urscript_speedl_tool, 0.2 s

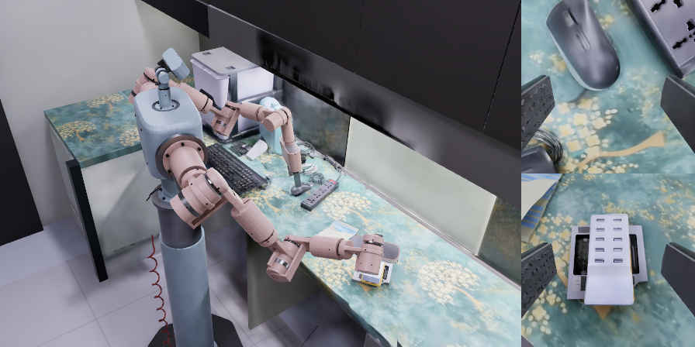R 392 1167 1208, 24 76 60, 93 -1 -36, 81. L 147 1202 1716, 16 99 4, 25 0 -97, 81. Camera 1292, 0 56 83, 100 0 0

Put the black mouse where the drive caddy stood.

speedl(in_tool([0.000, 0.000, 0.000, 0.00, 0.00, 0.00]), a=5) # right
rq_move(0) # right
speedl(in_tool([0.055, -0.049, 0.041, 0.19, 0.12, -0.87]), a=5) # left
rq_move(1) # left
